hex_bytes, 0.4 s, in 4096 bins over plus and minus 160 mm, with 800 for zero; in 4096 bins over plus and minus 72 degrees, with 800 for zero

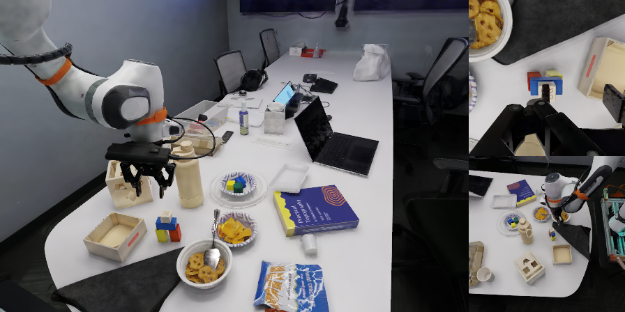R -250 452 544, -13 99 -11, -99 -12 4, 59. Camera 677, -2 53 85, 100 4 0

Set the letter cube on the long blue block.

8098047F2800800800557
